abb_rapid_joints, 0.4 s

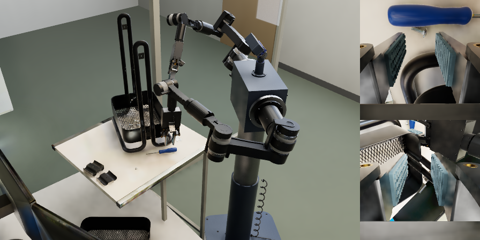R joints 33 25 -99 129 79 -141, 406 -167 306, 25 62 -74, -14 78 61, 25. L joints -11 100 -48 83 -92 25, 431 3 47, 7 -4 -100, 99 12 6, 31. Camera 539 1559 1251, -9 -82 -56, -99 10 0
T_ROB_R: MoveAbsJ [32.8,24.8,-99.4,129.1,78.7,-141.3], vmax, fine, tool0;
T_ROB_R: g_MoveTo 25.0;
T_ROB_L: MoveAbsJ [-10.6,99.7,-47.8,83.1,-91.9,25.3], vmax, fine, tool0;
T_ROB_L: g_MoveTo 31.4;

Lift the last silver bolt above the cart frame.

T_ROB_R: g_MoveTo 26.9;
T_ROB_L: MoveAbsJ [-10.0,98.8,-49.0,83.5,-91.3,25.0], vmax, fine, tool0;
T_ROB_L: g_MoveTo 32.4;
